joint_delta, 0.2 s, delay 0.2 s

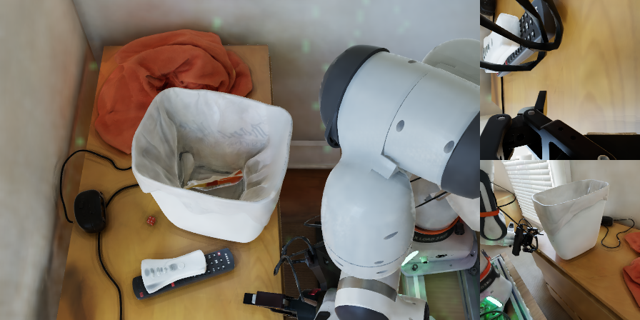R joints 23 24 29 -163 -117 109 77, 318 169 -7, 83 -18 -54, -55 -7 -83, 89. Camera 332 433 1022, 4 -51 -86, -100 -7 0

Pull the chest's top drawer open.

R467494486507455568487500
